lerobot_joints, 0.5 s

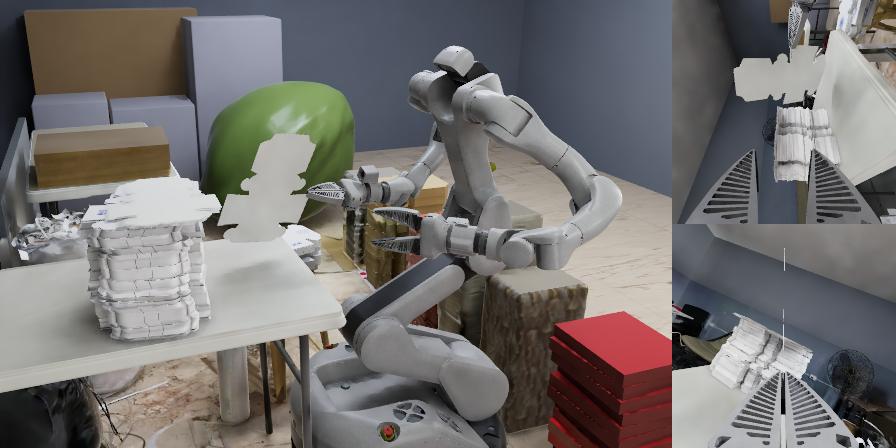R joints -129 -35 -9 -133 -19 18 -32, 375 -152 204, 97 20 15, 12 -89 43, 1. L joints 120 29 -48 -112 47 -69 9, 339 263 240, 72 -70 0, 0 0 -100, 69. Camera 965 1687 814, -32 -88 -34, -94 34 0
{"right_j1.pos": -128.9, "right_j2.pos": -35.0, "right_j3.pos": -9.5, "right_j4.pos": -132.7, "right_j5.pos": -19.4, "right_j6.pos": 17.9, "right_j7.pos": -32.2, "right_grip.pos": 1, "left_j1.pos": 120.5, "left_j2.pos": 28.7, "left_j3.pos": -48.0, "left_j4.pos": -112.4, "left_j5.pos": 47.2, "left_j6.pos": -68.8, "left_j7.pos": 9.1, "left_grip.pos": 58}

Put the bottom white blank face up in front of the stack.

{"right_j1.pos": -124.5, "right_j2.pos": -29.1, "right_j3.pos": -20.2, "right_j4.pos": -135.8, "right_j5.pos": -56.9, "right_j6.pos": -17.6, "right_j7.pos": -24.2, "right_grip.pos": 0, "left_j1.pos": 120.5, "left_j2.pos": 28.7, "left_j3.pos": -48.0, "left_j4.pos": -112.4, "left_j5.pos": 47.2, "left_j6.pos": -68.8, "left_j7.pos": 9.1, "left_grip.pos": 58}
